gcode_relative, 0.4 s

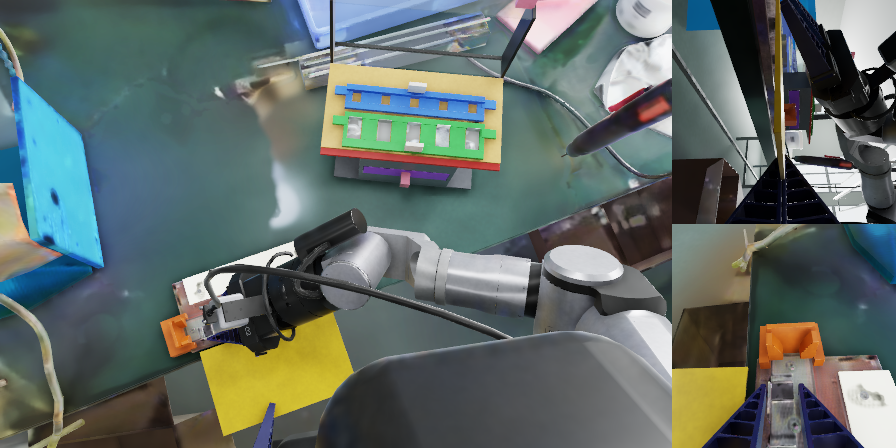R 235 217 33, -15 85 -50, 99 17 0, 26. L 104 143 22, 94 -33 0, 0 0 100, 3. Camera 152 36 919, 24 -4 -97, -15 -99 0

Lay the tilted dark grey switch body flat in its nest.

T1 G91 G1 X6.4 Y4.2 Z23.4 A-8.2 B-1.4 C0.2 S70.0
T2 G91 G1 X0.0 Y0.0 Z0.0 A0.0 B0.0 C0.0 S0.0
